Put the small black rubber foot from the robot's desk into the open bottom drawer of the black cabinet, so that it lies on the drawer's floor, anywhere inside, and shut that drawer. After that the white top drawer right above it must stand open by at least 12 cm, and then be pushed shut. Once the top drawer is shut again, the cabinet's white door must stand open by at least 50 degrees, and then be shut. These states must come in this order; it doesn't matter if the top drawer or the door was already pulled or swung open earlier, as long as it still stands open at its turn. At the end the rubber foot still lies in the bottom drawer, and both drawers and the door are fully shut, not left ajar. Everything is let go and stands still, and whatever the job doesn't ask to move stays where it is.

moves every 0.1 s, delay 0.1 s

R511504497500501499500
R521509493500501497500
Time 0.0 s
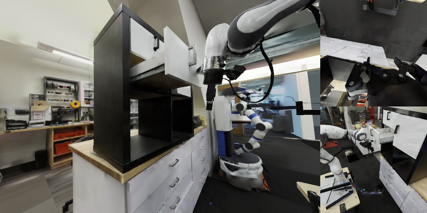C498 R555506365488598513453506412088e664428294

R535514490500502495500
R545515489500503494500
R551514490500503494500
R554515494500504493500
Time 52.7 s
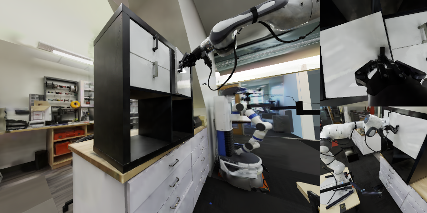C498 R541422436427537557434479428020e663428316

R509501495500497500490
R518502490500493500490
R532502484500487500490
R544503478500482500490
R545502478500483500490
R551502479500481500490
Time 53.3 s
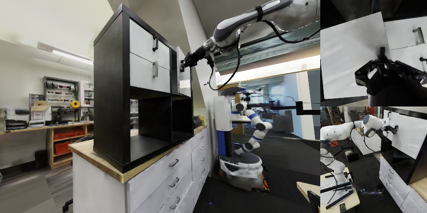C498 R546423433422538550441480422019e669430317

R554502481501481500490
R551502484501482501490
R553502487501482501490
R555502489501481501490
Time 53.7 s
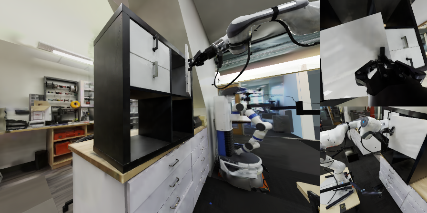C498 R558423428415539535455480413019e685435320

R550502492501483501490
R552502495501483501490
R553502498500482501490
R548501500500484501490
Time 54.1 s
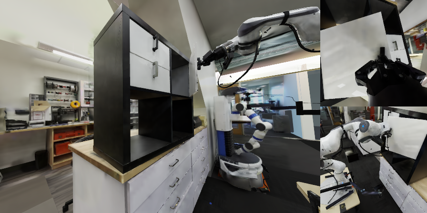C498 R571423426410538520472481406019e696442324

R550501503500484500490
R550501505500483500490
R546501506500485500490
R543501508500486500490
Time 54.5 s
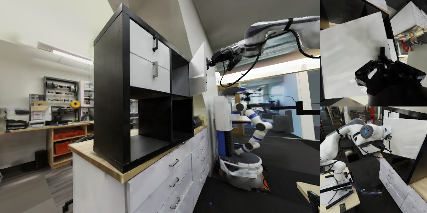C498 R584424425407537503489481402019e702449330

R539501510500487500490
R534501510500489499490
R529501510500491499490
R522501509500494499490
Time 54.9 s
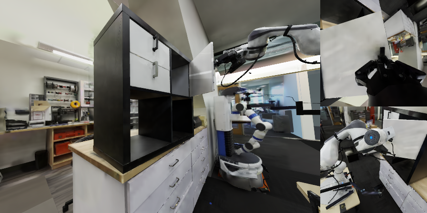C498 R595424427407536490503481402019e703453336

R519501508500495498490
R516501508500496498490
R516501508500496498490
R515501508500497499490
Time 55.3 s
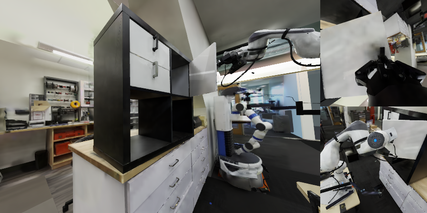C498 R599424428408536485509481402019e702455340

R515501508500497499490
R515501508500497499490
R513500508
R510500507
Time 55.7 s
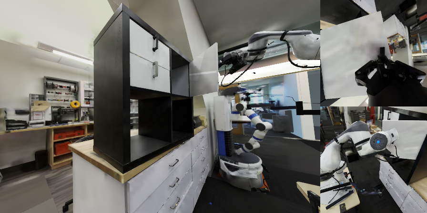C498 R602424428409537481513481403019e701456343

R508500506
R506500506
R505500505
R505500505
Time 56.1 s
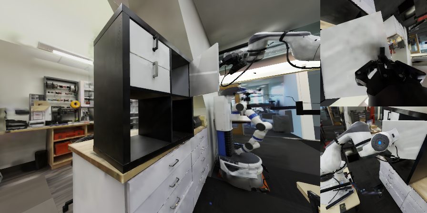C498 R603424429409537479515481403019e701457344

R504500505
R503500505
R502500504
R501500504
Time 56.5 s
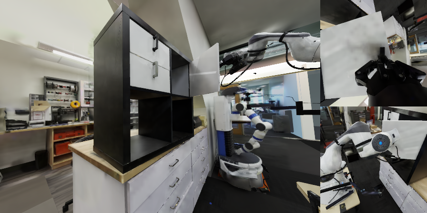C498 R604424429410537479515482403019e700457345

R501500504
R501500504
R501500504
R501500504
R501500504
R501500504
R501500504
R501500504
R491502500500506500490
R480503497500510500490
R466503494500516500490
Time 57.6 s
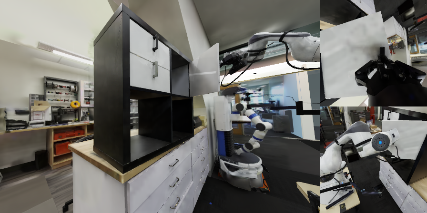C498 R603424429410537480514482403019e701457344

R455503492500520500490
R456503493500520500490
R454504495499521500490
R453505496499522500490
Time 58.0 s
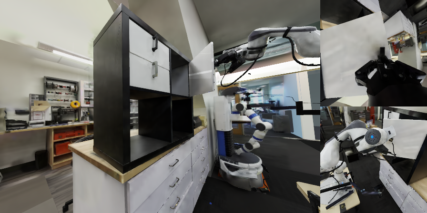C498 R593423427407537493500481402019e704454337

R455505497499521500490
R454506500499521500490
R454506502499522500490
R457506503499520500490
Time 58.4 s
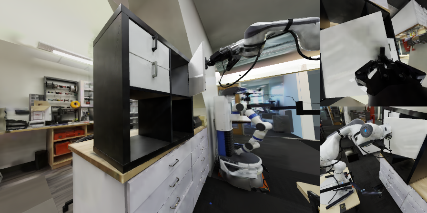C498 R579423425408537510482481403020e702449330

R456505506499521500490
R455505508499521500490
R458505509499520500490
R457505512499520500490
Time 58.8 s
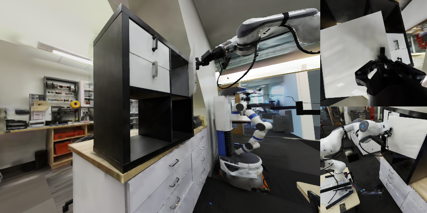C498 R565423427411536527465481408019e694441325

R457504514499521499490
R460504515499520499490
R459504518499520500490
R459503519498519500490
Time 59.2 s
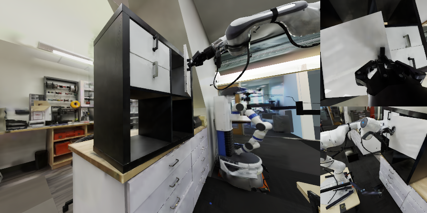C498 R553423430417536543448481417020e681434320

R461503519498518500490
R471504515498514500490
R475504514498512500490
R479504512498510500490
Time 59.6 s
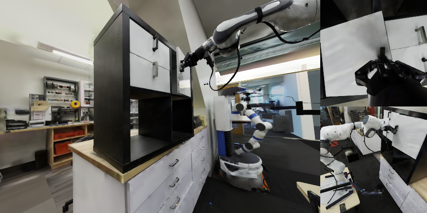C498 R543423435425536556436481426020e665429316

R482504511498509500490
R484504510498508500490
R486504509498507500490
R488504507498506501490
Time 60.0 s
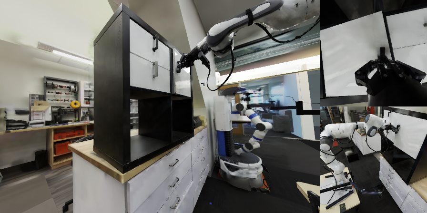C498 R538422438430537561430481431020e657428315

R489504507498505501490
R490504506498505501490
R490504506498505501490
R490504506498505501490
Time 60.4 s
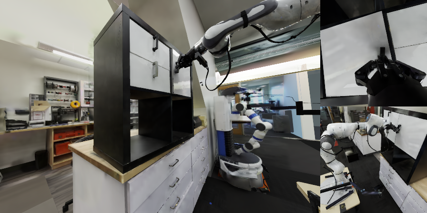C498 R535422440433537564427481435020e652428315

R493504504499503501490
R495505502
R497505501
R498505500
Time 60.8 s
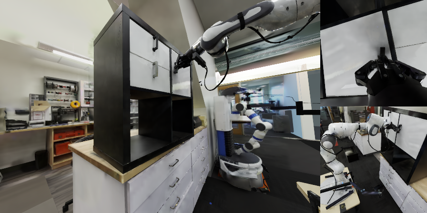C498 R534422441435537566425481437020e649428316

R498505500
R498505500
R498505500
R498505500
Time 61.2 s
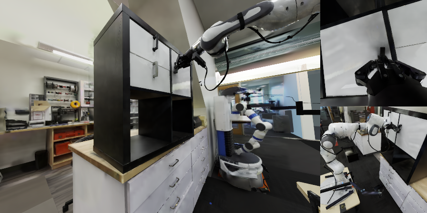C498 R534422441435537566425481437020e649428316

R498505499
R499505499
R499505499
R499505499
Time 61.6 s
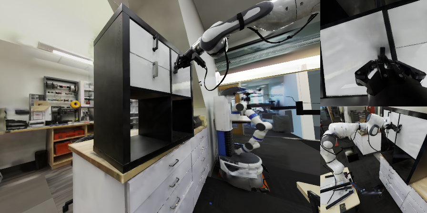C498 R534422442435536567425481437020e649428315

R499505499
R499505499498500500525
R499505499498500500525
R499505499498500500525
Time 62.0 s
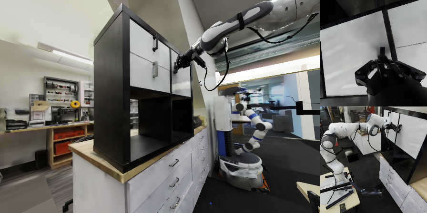C498 R533422441435536567425480437024e649428315

R502506502499500499516
R512500497499501498507
R522495492
R531489484
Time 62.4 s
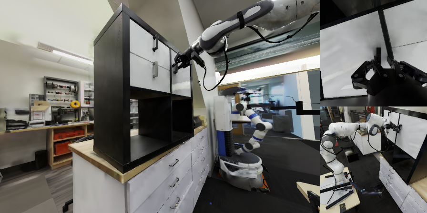C498 R531421439434536566426478437045e649428315

R535487479
R536489477
R533493478
R526499483
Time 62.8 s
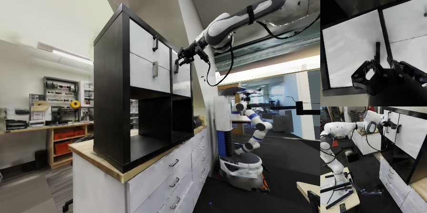C498 R537415435434535567425478437045e655427313

R523504487499500497500
R521507491499501497500
R520508493499501497500
R519507494499501496500
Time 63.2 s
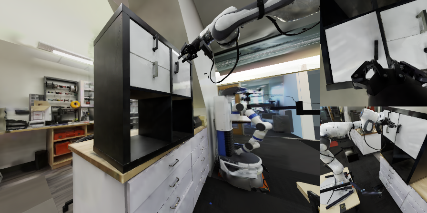C498 R541412430433535566426477437045e661427310

R519506495499501496500
R519506496499501496500
R519506496499502496500
R517508497499502496500
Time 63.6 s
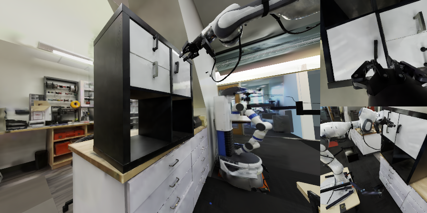C498 R543410428433535565426477436045e663427309

R515509499499502497500
R513510501500502497500
R513511502500502496500
R512511503500502496500
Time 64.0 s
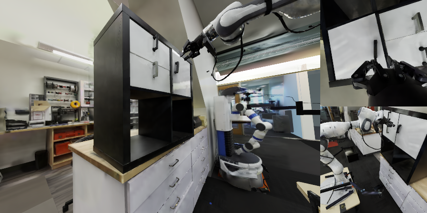C498 R544410427433535565426477437045e665427308

R512510503500501497500
R511508502
R508506501
R505503500
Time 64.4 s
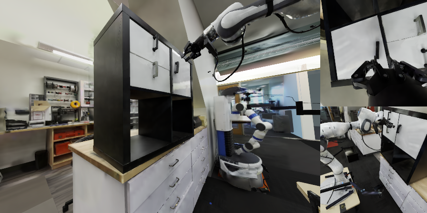C498 R546412427434537566425479437045e666428308

R502501500
hold
R499500502
R498500502
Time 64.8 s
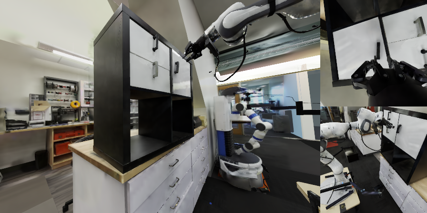C498 R547413427435537566425479437045e667428307

R498500502
R498499501
R497499501
R497499501
R498499501
R498499501
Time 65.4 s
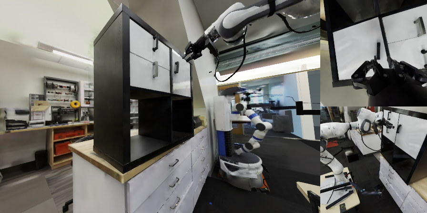C498 R547413427435537566425479437045e667428307

R499498501
R499498501
R499498501
R502504511500500500488
R504511520500500500488
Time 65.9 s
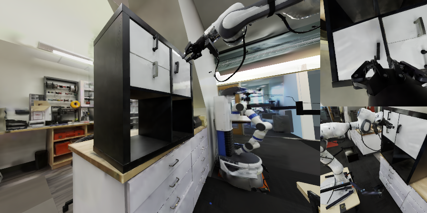C498 R547413427435537566425479437043e667428308

R507518531500500500475
R508522536501500500484
R505517528501500501485
R502517529501500501483
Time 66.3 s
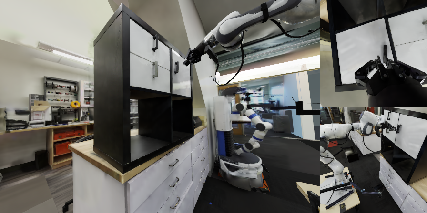C498 R550419436436539566424479438019e665428311

R499517530501499501488
R498512523501499501487
R494509525501499501491
R490505524
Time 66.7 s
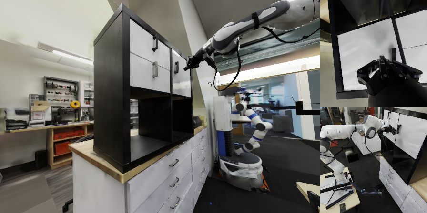C498 R551425443435539566424479438004e662428314

R488503522
R487501521
R487500519
R488498517
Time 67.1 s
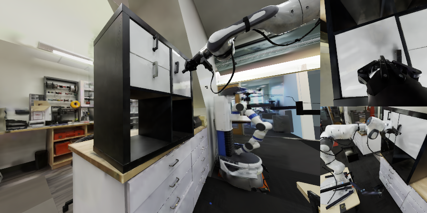C498 R548427449434539565425479437001e657428317

R491498515
R493497513
R494497512
R496497509
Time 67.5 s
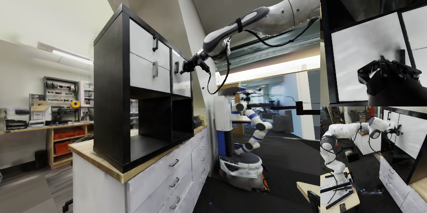C498 R545428452434538565425479437001e651428319

R495498509
R495499509
R496499508
R498499506
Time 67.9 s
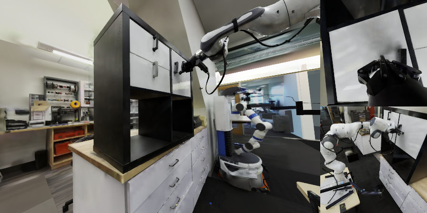C498 R543427454434537566425479437001e647428319

R500500504
R501500504
R501500504
R501500504
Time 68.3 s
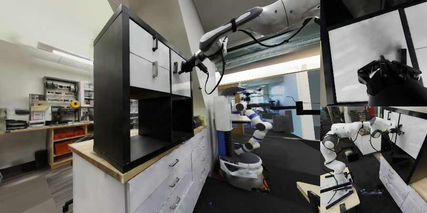C498 R542427454434537566425480437001e646429319

R501500504
R501500503
R501501503
R501501503
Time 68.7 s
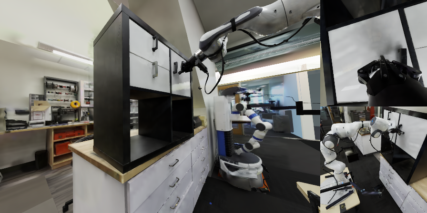C498 R542427455434538565425479437001e645429319

R501501503
R501501502
R501501502
R501502501
R501502501
